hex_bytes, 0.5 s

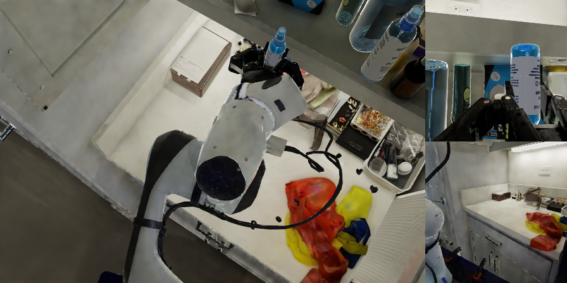R 120 695 423, 32 44 84, -93 0 36, 31. Camera 1290, 0 94 33, 100 0 0

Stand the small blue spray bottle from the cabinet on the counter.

ABE8A58FA6C67F876DFFD
